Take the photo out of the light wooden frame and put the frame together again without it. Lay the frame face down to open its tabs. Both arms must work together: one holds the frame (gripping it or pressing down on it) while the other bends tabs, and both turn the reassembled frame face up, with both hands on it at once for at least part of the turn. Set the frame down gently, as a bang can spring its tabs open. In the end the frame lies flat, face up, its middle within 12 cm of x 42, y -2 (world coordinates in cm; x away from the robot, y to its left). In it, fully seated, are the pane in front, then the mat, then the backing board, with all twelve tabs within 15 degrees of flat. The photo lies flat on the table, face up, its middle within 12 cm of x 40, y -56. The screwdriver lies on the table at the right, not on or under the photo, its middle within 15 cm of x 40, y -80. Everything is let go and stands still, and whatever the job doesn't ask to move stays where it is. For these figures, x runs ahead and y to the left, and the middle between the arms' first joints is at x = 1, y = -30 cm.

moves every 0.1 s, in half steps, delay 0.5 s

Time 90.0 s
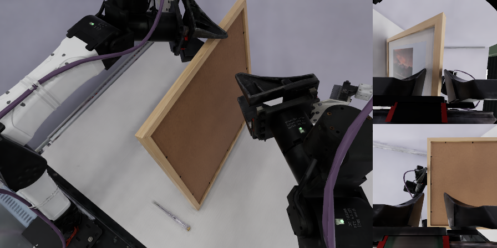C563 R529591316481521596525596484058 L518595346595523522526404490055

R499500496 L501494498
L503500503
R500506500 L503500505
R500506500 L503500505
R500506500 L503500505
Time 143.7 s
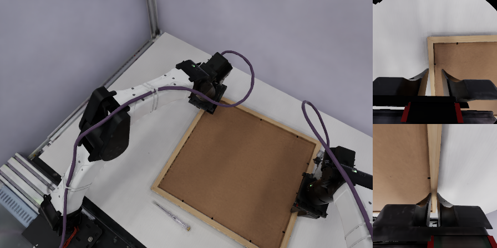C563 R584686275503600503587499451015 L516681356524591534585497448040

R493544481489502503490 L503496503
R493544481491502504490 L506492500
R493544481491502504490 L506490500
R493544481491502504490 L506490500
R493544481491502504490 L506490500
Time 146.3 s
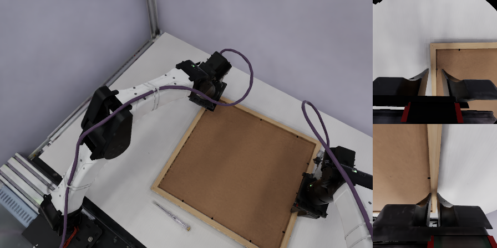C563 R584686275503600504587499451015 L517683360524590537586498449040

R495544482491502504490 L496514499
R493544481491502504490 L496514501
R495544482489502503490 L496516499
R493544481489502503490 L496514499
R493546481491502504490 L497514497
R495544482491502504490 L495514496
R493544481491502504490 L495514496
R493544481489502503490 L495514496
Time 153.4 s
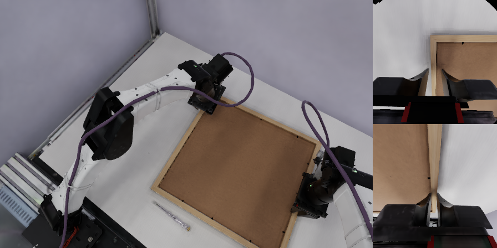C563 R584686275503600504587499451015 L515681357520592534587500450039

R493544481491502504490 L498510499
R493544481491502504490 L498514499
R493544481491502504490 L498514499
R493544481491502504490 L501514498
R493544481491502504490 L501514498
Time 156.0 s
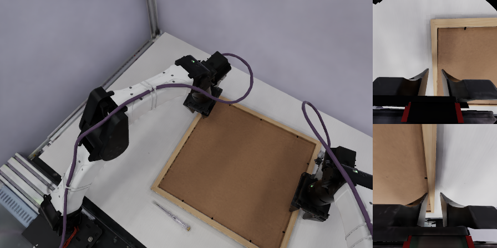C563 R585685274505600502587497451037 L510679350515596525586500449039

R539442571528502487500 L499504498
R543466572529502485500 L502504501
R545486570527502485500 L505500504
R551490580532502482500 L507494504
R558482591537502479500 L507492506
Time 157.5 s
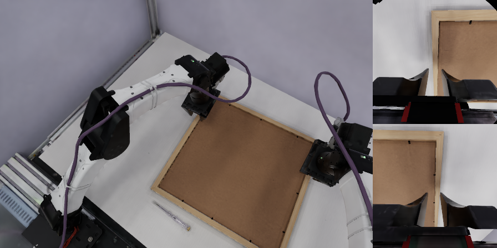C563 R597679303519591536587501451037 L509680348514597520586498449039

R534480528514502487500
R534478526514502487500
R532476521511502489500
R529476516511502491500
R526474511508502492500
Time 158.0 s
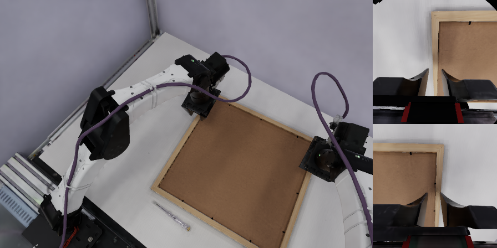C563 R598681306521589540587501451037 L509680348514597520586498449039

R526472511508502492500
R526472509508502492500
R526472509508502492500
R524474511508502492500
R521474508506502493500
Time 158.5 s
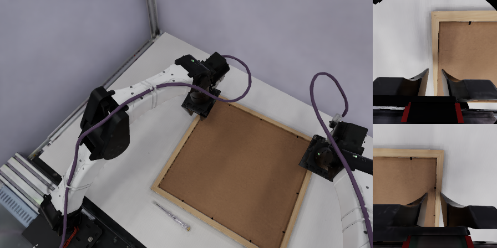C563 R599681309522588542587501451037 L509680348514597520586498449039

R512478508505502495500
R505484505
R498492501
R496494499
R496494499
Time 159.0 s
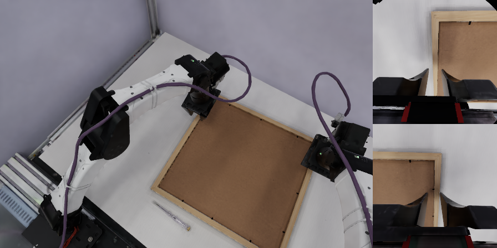C563 R602680309525586544587499451037 L509680348514597520586498449039

R496494499
R496494499
R496496499
R496494499
R496496499
R497496497
R497496497
R499496498
R499496498
R499496498
R499496498
hold
R497502497
R497506497
R497508497
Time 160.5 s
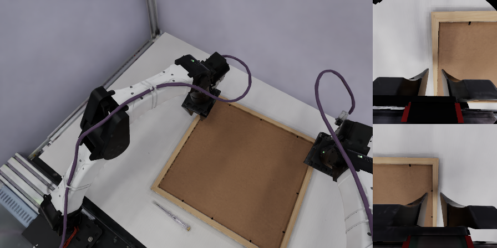C563 R603678310526586545587499451037 L509680348514597520586498449039

R499506498
hold
hold
R501512502 L498506499
R503520505 L499512498
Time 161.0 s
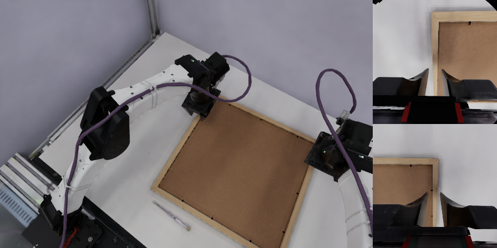C563 R603678310526586545587499451037 L509680348514597520586498449039

R503528505498502501500 L499520498497500503500
R503536505 L497528497
R501540504 L495528496496500505500
R503544505 L497528497
R501548504495502503500 L499522498
R503548505 L497522497497500503500
R503548505 L495526496495500505500
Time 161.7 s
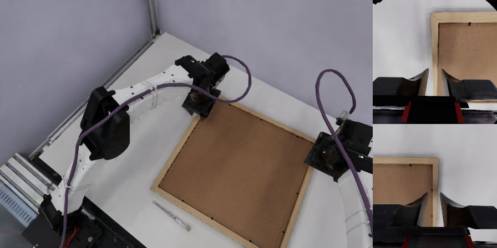C563 R603678310526585545587499451037 L509682349513597520586499449039

R503552505495502503500 L493530496495500505500
R503552505495502503500 L493528494495500505500
R501552504495502503500 L495520496
R501552504495502503500 L495518496497500503480
R501550504495502503500 L495516496497500503480
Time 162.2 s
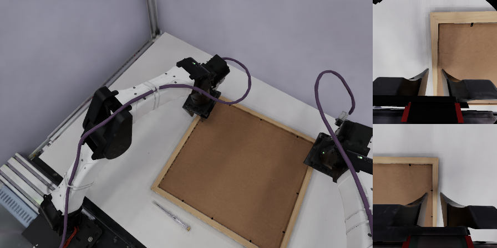C563 R603679310526586545587499451037 L509683349513597520586499449039

R501552502495502505500 L495518496497500503486
R501552502493502504500 L493518496
R499546502495502505500 L493516496
R499528502 L493516496
R501514502 L493516496
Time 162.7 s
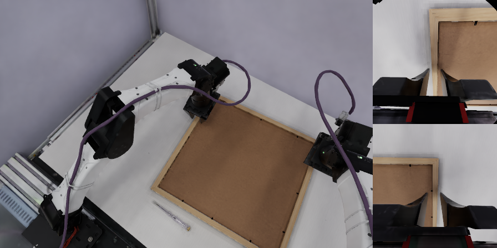C563 R603679310526585545587499451037 L510685349513597519586498449020

R499514502 L493516496498500506480
R500514500 L493516496498500506480
R500514500 L493516496498500506486
R500514500 L495516496497500503486
R500514500 L493516496497500503486
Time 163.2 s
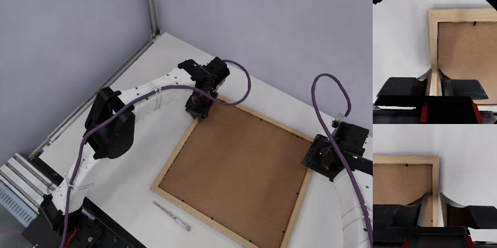C563 R603683310526586543587499450037 L510685349513597519586498449020

R500514500 L488524491494500507490
R500514500 L483534485492502508490
R500514500 L481542480491502512490
R500514500 L477546477489502511490
R499514498 L474552474488500513490
R499514498 L473552476488500513490
R499514496 L472556472486500515490
R499514498 L469560471485502517490
R499514496 L465566468483502518490
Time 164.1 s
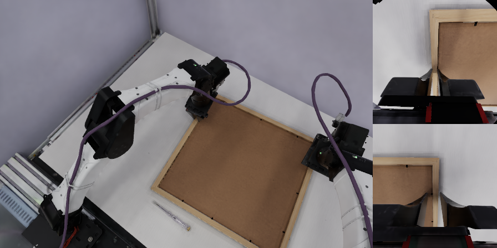C563 R603683311526586544586500450037 L509685349513597519586499449015

R499514498 L464570465482502520490
R499514496 L464570465482502520490
R497514495 L464570465482500520490
R497514495 L464570465482500520490
R499514496 L464570465482502520490
R499514496 L464570465482502520490
R497514495 L464570465482502520490
R497514495 L464570465482502520490
R499514496 L464570465482500520490
R497514495496500501483 L464570465482500520490
R497514495496500501483 L464570465482502520490
R499514496496500501487 L464570465482502520490
R498514493 L464570465482502520490
R496514493 L464570465482502520490
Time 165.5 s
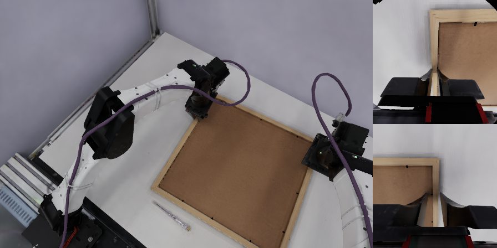C563 R603683311526586544586500450035 L509685349513597520586498450015

R495514495 L464570465482500520490
R495514495496498501478 L464568465482500520490
R493514494496498501478 L464570465482502520490
R495514495496498501479 L464570465482502520490
R495514495495498503479 L464570465482502520490
R496514493496498501479 L464570465482502520490
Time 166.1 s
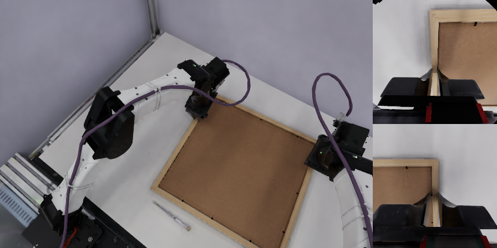C563 R604683311527586544586500449022 L509685349513597520586498450015

R495514495 L464570465482500520490
R495514495 L464570465482500520490
R496512493502498517490 L464570465482502520490
R498512493508498531490 L464570465482502520490
R498510493517498544490 L464570465482502520490
R496506493523498552490 L464570465482502520490
R496504493525500554490 L464570465482500520490
R496502493525500552490 L464570465482500520490
R493502494523500546490 L464570465482502520490
R493502494520500541490 L464570465482502520490
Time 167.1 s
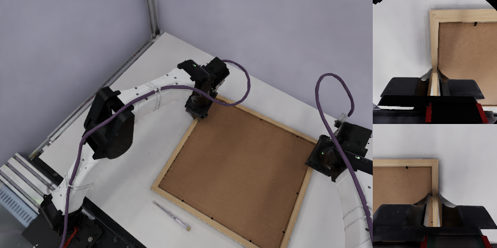C563 R604683311517586548586511450021 L509685349513597520586498450015

R491502495513498528490 L464570465482502520490
R488504497507498519492 L464570465482502520490
R488504497501498504515 L464570465482500520490
R488504499496498499515 L464570465482500520490
R486504498488496484515 L464570465482502520490
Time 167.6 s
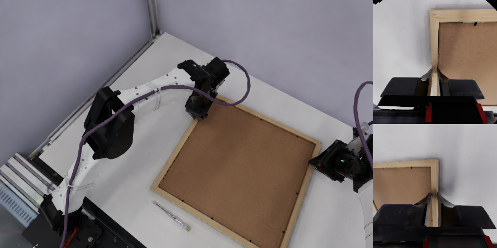C563 R605684310496580560578540452017 L509685349513597520586498450015

R490496497481498470500 L464570465482502520490
R490496497474498458500 L464570465482502520490
R491500495470496450500 L464570465482502520490
R491502489468494450500 L464570465482500520490
R492506483464494451500 L464570465482500520490
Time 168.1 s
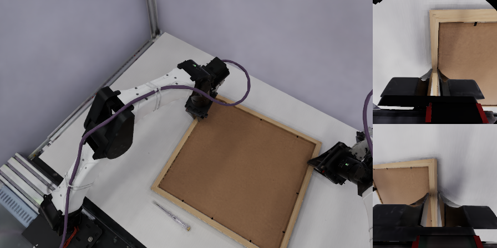C563 R605685310495580560577541451030 L509685349513597520586498450015

R494508478469496462478 L464570465482502520490
R494510476474496472478 L464568465482502520490
R497512474481496486473 L464570465482502520490
R485514479486494496484 L464570465482502520490
R485512477492494508484 L464570465482502520490
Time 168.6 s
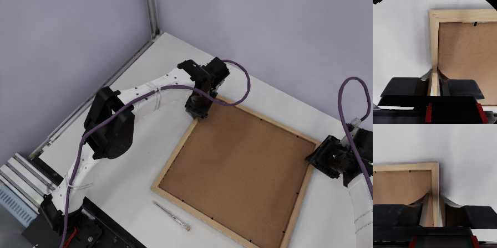C563 R605684313515584552584517448031 L509685349513597520586498450015

R485510477499494520485 L464570465482502520490
R485508477506494531490 L464570465482502520490
R483506479511492542490 L464570465482500520490
R483506479513494543490 L464570465482502520490
R481504480512496541490 L464570465482502520490
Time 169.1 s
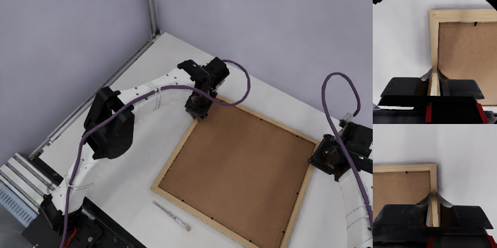C563 R606684313523585548585506447016 L509685349513597520586499450015

R481502480503500526514 L464570465482502520490
R481502480498500516500 L464570465482502520490
R481500480492502508511 L464570465482502520490
R481494485491498502500 L464570465482502520490
R481486485484498489510 L464570465482500520490
R484478483478498475511 L464570465482502520490
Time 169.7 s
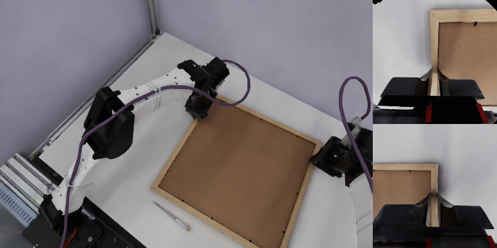C563 R606684312508583555584524451023 L509685349513597520586499450015

R481470480472498465509 L464570465482502520490
R476462481469494461500 L464570465482502520490
R475448479475494468500 L464570465482502520490
R478434475483494479500 L464570465482502520490
R494436478491496487500 L464568465482500520490
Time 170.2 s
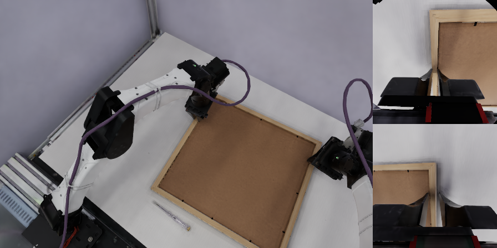C563 R607685311512585552583521448039 L509685349513597520586499450015

R501438482496498491500 L464570465482500520490
R504438485498498491500 L464570465482502520490
R503438488500496492500 L464570465482502520490
R505438489502498492500 L464570465482502520490
R505438491502496492500 L464570465482502520490
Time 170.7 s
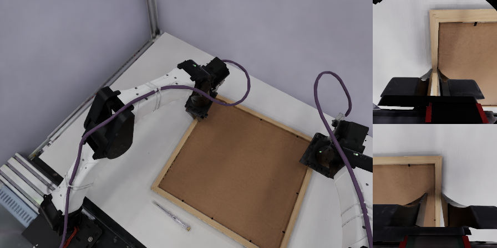C563 R601684310522588541586503448039 L509685349513597520586499450015

R504438495504496493500 L464570465482502520490
R504440501506498493500 L464570465482502520490
R506450508510498494500 L464570465482502520490
R504470509507500496500 L464570465482502520490
R501496504 L464570465482502520490
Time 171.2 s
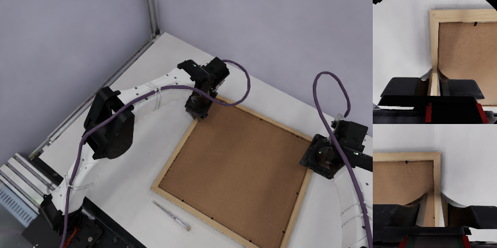C563 R601683308523590538586500448040 L509685349513597520586499450015

R499514504 L464570465482502520490
R499518504 L464568465482502520490
R499518504 L464570465482502520490
R499518504 L464570465482502520490
R499518504 L464570465482502520490
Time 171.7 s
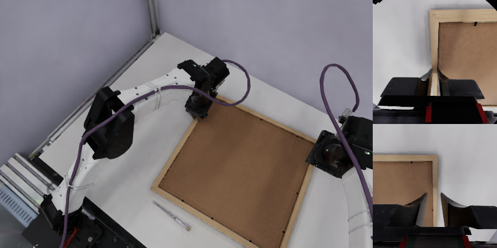C563 R602673308526587541586499449040 L509685349513597520586499450015

R499518504 L464570465482502520490
R499518504 L464570465482502520490
R498518501 L464570465482502520490
R498516499 L464568465482500520490
R498514499 L464570465482502520490
R497510497 L464570465482502520490
R497506497 L464570465482502520490
R496502499 L464570465482502520490
R498502499 L464570465482502520490
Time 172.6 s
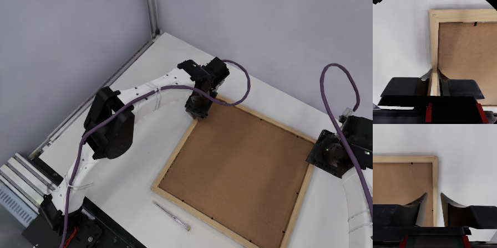C563 R602674309526587542586499449040 L509685349513597520586499450015

L464570465482502520490
R485490473490500508500 L464570465482500520490
R471478448477500515500 L464570465482502520490
R466474441472500517500 L464568465482502520490
R459478429469500521500 L464570465482502520490
R454496425467500522500 L464570465482502520490
R450516418464500525500 L464570465482502520490
R454518425469500523500 L464570465482500520490
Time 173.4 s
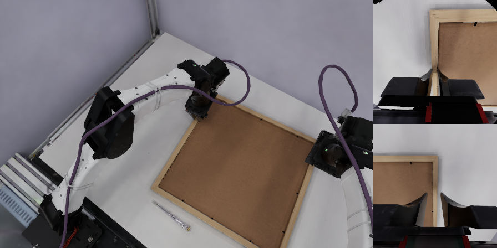C563 R601676307524589539586498449040 L509685349513597520586499450015

R459520439474500520500 L464570465482502520490
R464520449479500517500 L464570465482502520490
R466520451481500518500 L464570465482502520490
R468516458483500516500 L464570465482502520490
R471512461486502515500 L464570465482502520490
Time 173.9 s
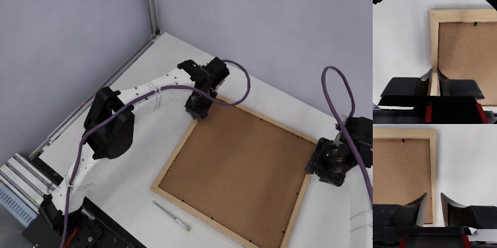C563 R597674297517595524586497450040 L509685349513597520586499450015

R472510465486502513500 L464570465482502520490
R473512463486502513500 L464570465482502520490
R473510463486502513500 L464570465482502520490
R475506468489500511500 L464570465482502520490
R478500473491500510500 L464570465482502520490
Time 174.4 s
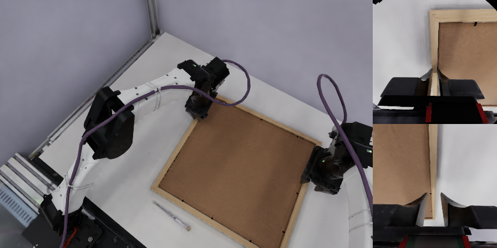C563 R594678292513598517587497450040 L509685349513597520586499450015

R479496478493500511500 L464570465482502520490
R481496478494500509500 L464570465482502520490
R481494480494500509500 L464570465482502520490
R481494478494500509500 L464570465482502520490
R484492483496500507500 L464570465482502520490
